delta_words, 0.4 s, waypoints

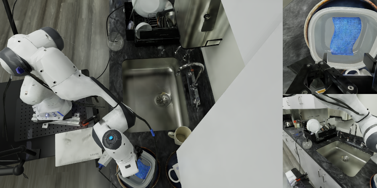R -18 1017 127, 22 97 -14, 46 2 89, 74. Camera 1152, 1 89 45, 100 -1 0

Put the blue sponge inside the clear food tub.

R left 10 up 35 away 10 tipaway 2 close 1
